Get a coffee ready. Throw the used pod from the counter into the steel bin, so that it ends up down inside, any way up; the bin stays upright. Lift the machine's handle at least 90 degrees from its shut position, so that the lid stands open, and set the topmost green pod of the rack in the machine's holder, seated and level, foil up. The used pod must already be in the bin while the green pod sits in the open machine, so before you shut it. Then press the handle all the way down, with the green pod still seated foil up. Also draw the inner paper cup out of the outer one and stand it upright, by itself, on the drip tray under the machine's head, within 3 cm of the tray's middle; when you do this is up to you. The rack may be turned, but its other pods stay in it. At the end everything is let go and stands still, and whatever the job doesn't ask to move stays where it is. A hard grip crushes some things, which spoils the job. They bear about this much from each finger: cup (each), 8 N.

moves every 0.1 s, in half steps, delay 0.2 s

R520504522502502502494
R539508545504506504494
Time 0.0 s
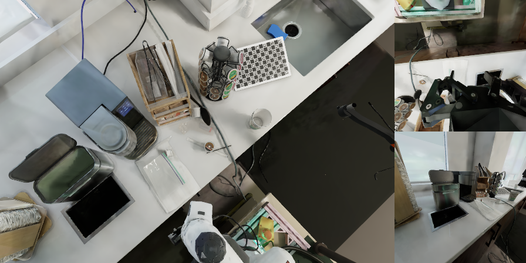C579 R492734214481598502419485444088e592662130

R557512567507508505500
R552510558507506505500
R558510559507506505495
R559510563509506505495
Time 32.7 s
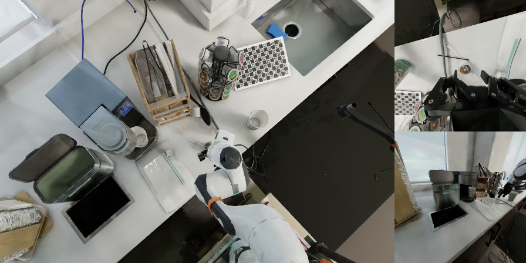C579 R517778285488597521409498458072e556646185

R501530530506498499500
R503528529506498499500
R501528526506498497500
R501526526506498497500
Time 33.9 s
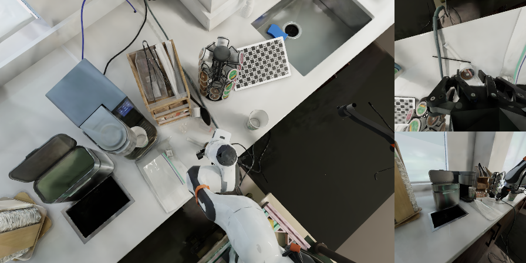C579 R515787287488597520410497457055e544649191

R508508517506500497460
R507508511504500498460
R504508504502500498460
R502506500
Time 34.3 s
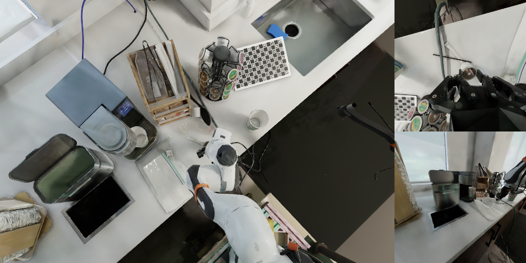C579 R516786290488597523410499457049e543649192

R502506498
R502506496
R502506496
R502506496
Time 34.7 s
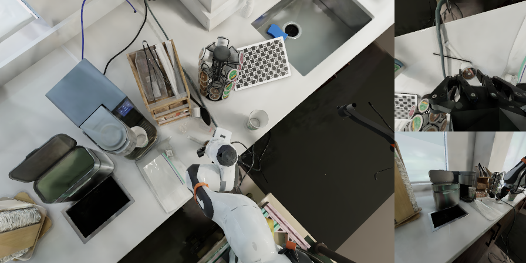C579 R516787290488596524410499457049e543649192

R502506496
R502506496
R502506496
R502506496
R502506496
R502506496
R502506496
R502506496
R502506496
R502506496
R502506496
R502506496
R503458494
R501412494
R476380481500496502490
R450358464499494510490
R431372450500492516490
R424394443500492516490
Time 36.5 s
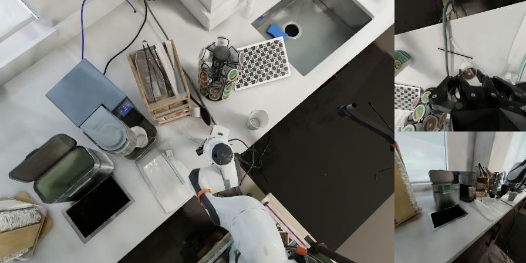C579 R515779292493597525411505454048e548648189

R423416439500492514490
R446444445499494508490
R448452446499492506490
R446452447501492506490
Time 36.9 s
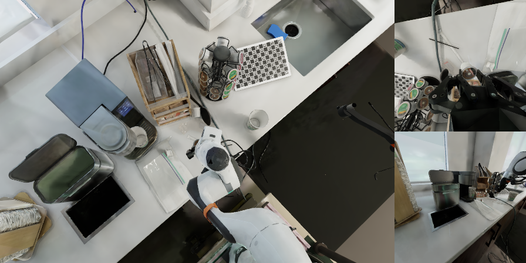C579 R503765288485595526414501450048e560646182

R436446444501490506490
R449452450501494506490
R447448450501492506490
R447446450501492506490
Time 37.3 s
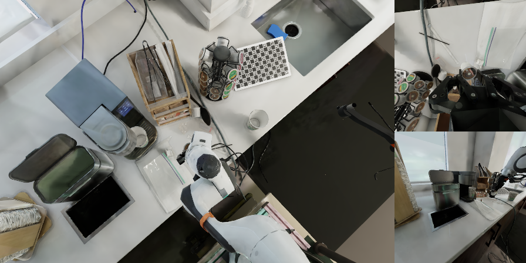C579 R493760283482594527416500445048e562645180

R440442447501490506490
R453448454501494506490
R451446456502494504490
R449442458504492504490
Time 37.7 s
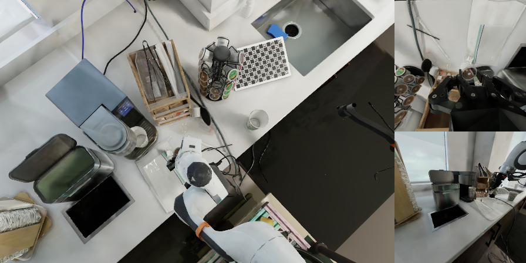C579 R483755278477593528420498440048e563645178

R441436455504490504490
R454444462502494504490
R454444462502494504490
R450442462504494504490
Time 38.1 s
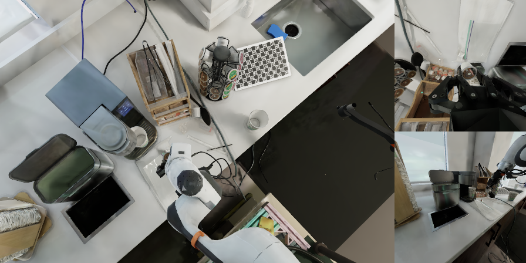C579 R473750273473592528423498436048e564645177

R441438457504492504490
R454446462502494502490
R452446462502494502490
R450444462504494502490
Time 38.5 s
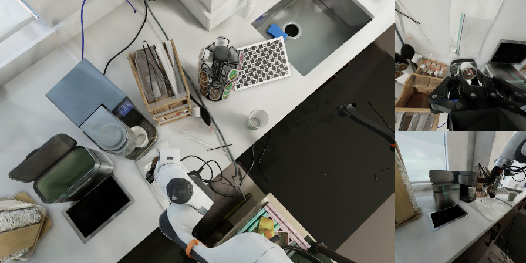C579 R463744268469591529427497432048e563645176

R442438461504492504490
R456448467502494502490
R451448468502494502490
R445448469502494502490
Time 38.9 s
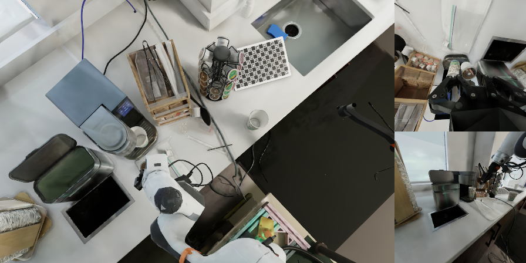C579 R453738263466589530431498427048e562645175

R435446468502494504490
R448458476
R442462479502496502490
R435464484502496502490
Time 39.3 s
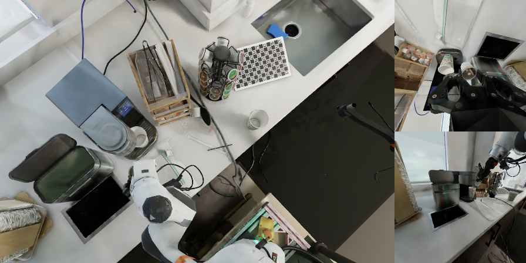C579 R444732259462588530436498424048e561645176

R423460483502494502490
R439466489
R434470494502496502490
R430474498502496502490
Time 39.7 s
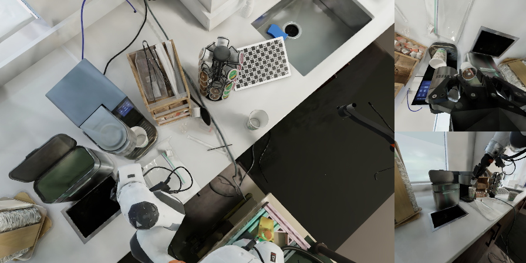C579 R433729255459586530439498421048e556645176

R418472499502494502490
R432474500
R427476506504496502490
R422476509504494502490
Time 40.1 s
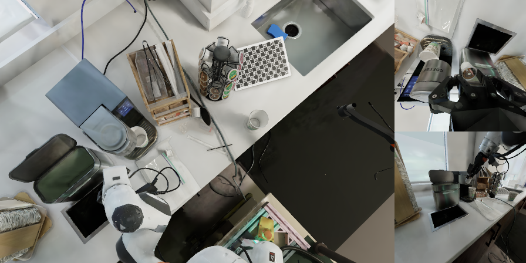C579 R423727254457586529441498419048e549645178

R410474510504494504490
R426474510504494504490
R420476511504494502490
R416474510504494504490
